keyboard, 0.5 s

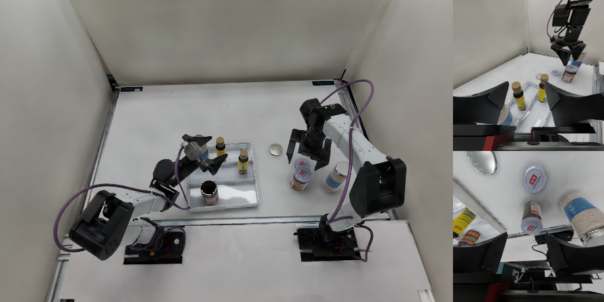R 257 814 430, -1 100 5, 95 3 -30, 86. L -51 744 459, 76 -19 62, 64 7 -77, 85. Camera 950, -2 86 51, 100 2 0

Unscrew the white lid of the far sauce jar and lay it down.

R> d4 f3 s13 e2 L> d53 f1 s25 q3 l1
